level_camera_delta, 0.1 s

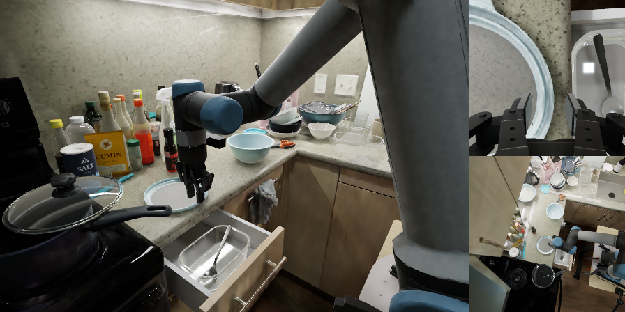R -108 377 609, 0 100 0, 74 0 -67, 32. Camera 420, 0 39 92, 100 0 0

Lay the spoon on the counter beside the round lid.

R517467482505493501495
